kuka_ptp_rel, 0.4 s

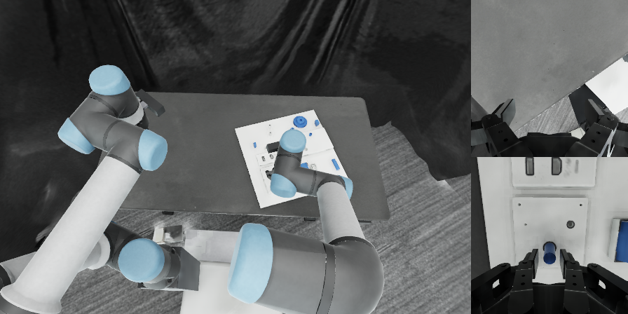R joints -195 -102 146 -134 -90 -31, 322 -195 63, 1 1 -100, 28 -96 0, 28. L joints -204 -117 115 -89 -89 17, 332 252 310, 1 1 -100, -65 -76 -1, 85. Camera -92 -42 1046, 46 2 -89, 1 -100 -2

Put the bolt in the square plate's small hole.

R: PTP_REL {A1 0.02, A2 -2.14, A3 -1.32, A4 3.44, A5 0.00, A6 0.01}
R: GRIP(28.6)
